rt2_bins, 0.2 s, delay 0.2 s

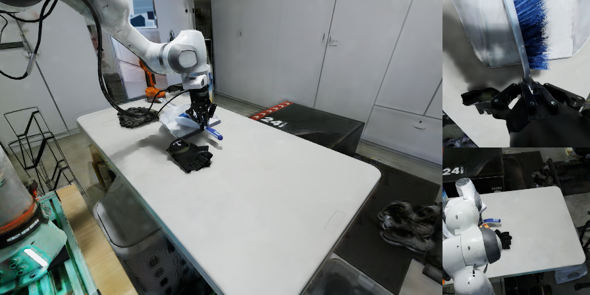R 614 27 41, -2 -10 -99, 99 -12 0, 15. Camera 143 -598 437, 56 63 -54, 73 -68 -4

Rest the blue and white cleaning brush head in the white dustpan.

0 128 128 128 128 128 128 254
